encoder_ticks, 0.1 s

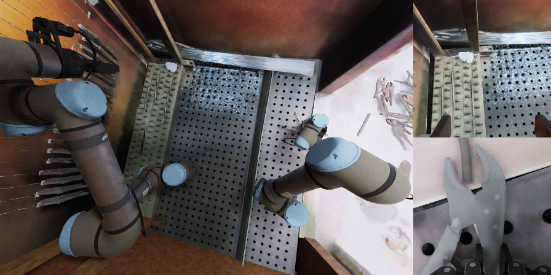R joints 72 -59 129 -163 -96 -277, 472 -363 49, -1 -14 -99, -98 19 -2, 21. L joints 109 -107 78 -87 -97 16, 370 546 718, 48 0 -88, 2 -100 1, 87. Camera 186 61 1165, 7 17 -98, 27 -95 -14
2867,1375,3518,194,952,-1108,21,3288,827,2936,1057,939,2227,87

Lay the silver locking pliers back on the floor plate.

2867,1357,3519,208,951,-1109,0,3288,827,2936,1057,939,2227,87
